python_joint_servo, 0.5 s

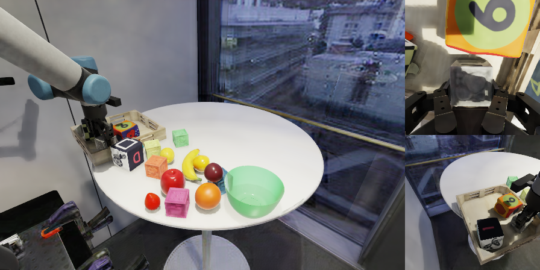R joints -161 -79 124 -135 -90 8, 393 275 47, 0 0 -100, 19 -98 0, 51. Camera 162 -475 452, 63 61 -48, 70 -72 0
arm.servo_j([-2.814, -1.374, 2.157, -2.353, -1.570, 0.135])
arm.gripper.move(0.051)

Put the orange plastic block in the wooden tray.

arm.servo_j([-2.814, -1.406, 2.147, -2.311, -1.570, 0.135])
arm.gripper.move(0.065)
